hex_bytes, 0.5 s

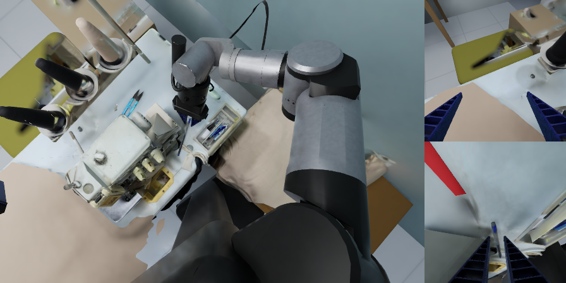R -73 705 100, -15 93 -35, 92 0 -39, 24. L -585 497 -108, -32 60 73, 93 3 38, 103. Camera 727, 2 100 4, 100 -2 0

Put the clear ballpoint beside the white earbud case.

8247F48587A77AE746C59800800800800800800000
